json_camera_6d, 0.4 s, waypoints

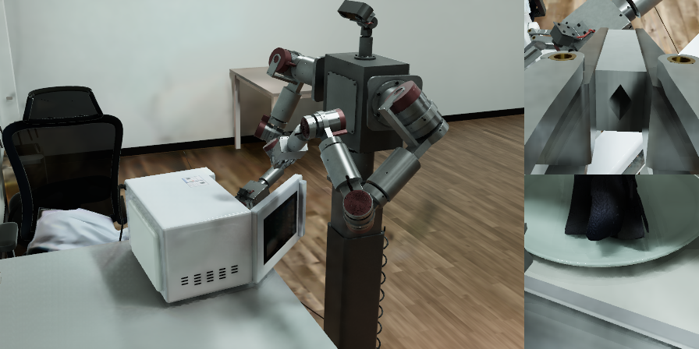R -129 159 2054, -62 57 -54, -75 -22 62, 82. L 50 -31 1928, -21 27 94, 97 -8 24, 0. Camera 977, 0 -94 -34
{"right": {"position": [-0.129, 0.159, 2.054], "rotation": [-0.238, -0.788, -0.568, -0.750, -0.223, 0.623], "gripper": 0.082}, "left": {"position": [0.050, -0.031, 1.928], "rotation": [-0.141, -0.959, 0.244, 0.968, -0.082, 0.239], "gripper": 0.000}}

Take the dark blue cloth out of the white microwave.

{"right": {"position": [-0.136, 0.161, 2.029], "rotation": [-0.234, -0.789, -0.568, -0.755, -0.220, 0.617], "gripper": 0.082}, "left": {"position": [0.050, -0.031, 1.928], "rotation": [-0.141, -0.959, 0.244, 0.968, -0.081, 0.239], "gripper": 0.000}}
